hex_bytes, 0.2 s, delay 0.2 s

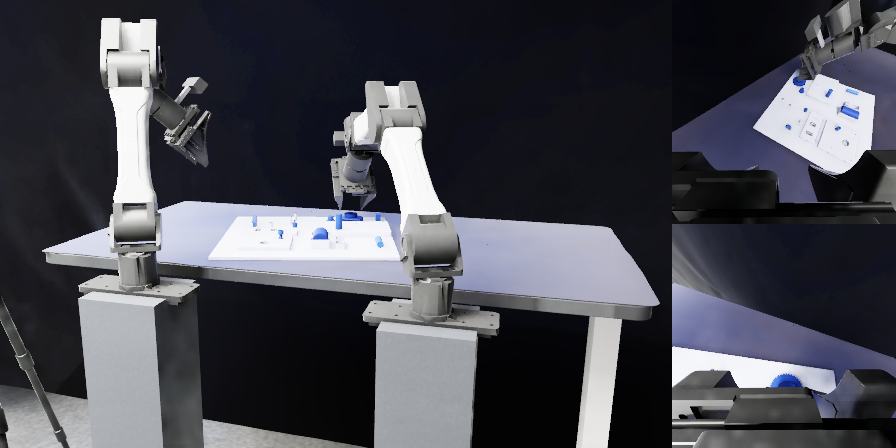R 39 296 1504, -13 62 77, 99 1 16, 52. L -317 171 1401, 67 65 36, 49 -2 -87, 74. Camera 343, 0 22 98, 100 0 0

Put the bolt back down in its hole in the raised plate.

78B72770C8617DC7AC911800800800800800800002
